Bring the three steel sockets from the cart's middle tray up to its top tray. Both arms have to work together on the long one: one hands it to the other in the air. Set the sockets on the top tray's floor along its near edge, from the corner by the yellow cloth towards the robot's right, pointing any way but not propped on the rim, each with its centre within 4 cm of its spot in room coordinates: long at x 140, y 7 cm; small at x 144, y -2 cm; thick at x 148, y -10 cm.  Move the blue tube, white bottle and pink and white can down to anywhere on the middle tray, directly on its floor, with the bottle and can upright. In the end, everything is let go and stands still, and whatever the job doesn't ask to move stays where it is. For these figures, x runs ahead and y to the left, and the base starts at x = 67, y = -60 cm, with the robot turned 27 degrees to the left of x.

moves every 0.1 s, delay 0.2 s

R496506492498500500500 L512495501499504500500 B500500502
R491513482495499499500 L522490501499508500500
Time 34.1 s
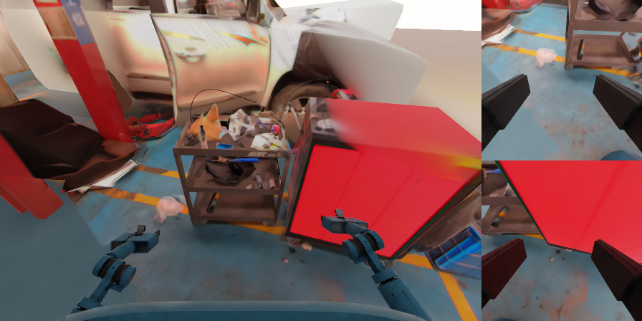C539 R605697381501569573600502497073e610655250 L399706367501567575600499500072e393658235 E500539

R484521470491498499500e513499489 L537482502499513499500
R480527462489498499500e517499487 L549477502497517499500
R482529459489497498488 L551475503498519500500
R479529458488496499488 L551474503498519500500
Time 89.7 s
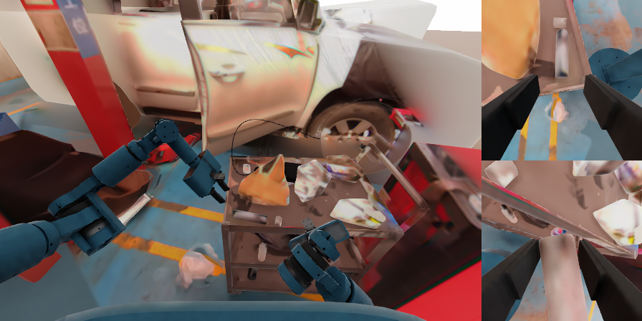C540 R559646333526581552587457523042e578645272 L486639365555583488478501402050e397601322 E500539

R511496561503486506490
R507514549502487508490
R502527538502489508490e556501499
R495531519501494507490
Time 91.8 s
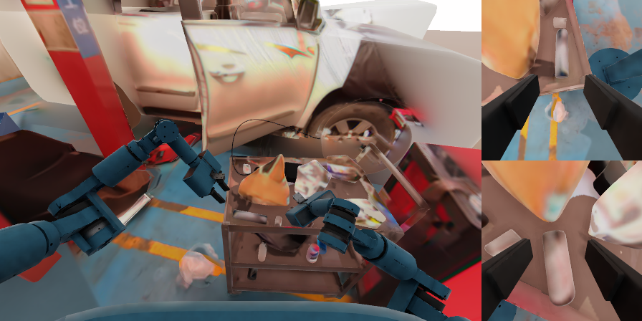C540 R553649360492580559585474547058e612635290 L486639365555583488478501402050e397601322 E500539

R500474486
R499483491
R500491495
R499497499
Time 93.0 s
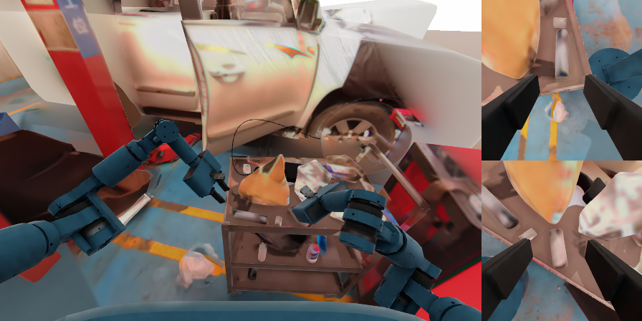C540 R553634353492580560584474547059e609629298 L486639365555583488478501402050e397601322 E500539

hold
hold
hold
hold
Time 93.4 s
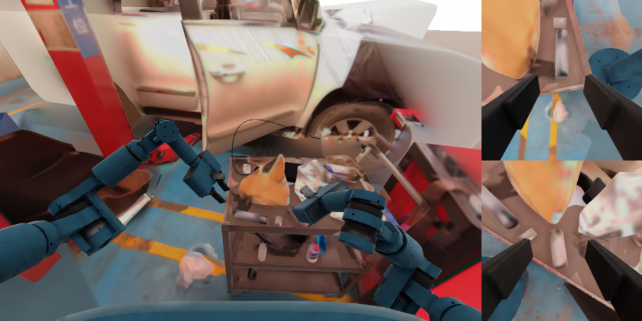C540 R553634353492580560584474547059e609629298 L486639365555583488478501402050e397601322 E500539

hold
hold
hold
hold
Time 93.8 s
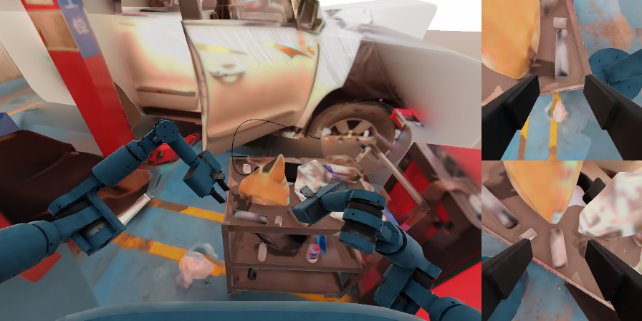C540 R553634353492580560584474547059e609629298 L486639365555583488478501402050e397601322 E500539

done
